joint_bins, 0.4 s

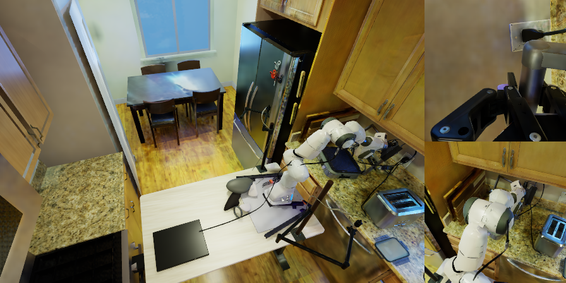R joints -12 22 7 -117 3 207 -91, 783 -88 313, 92 -10 -39, -38 13 -92, 20. Camera -834 -745 1411, 23 70 -67, 95 -31 0

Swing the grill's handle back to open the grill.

126 139 129 140 126 127 128 0
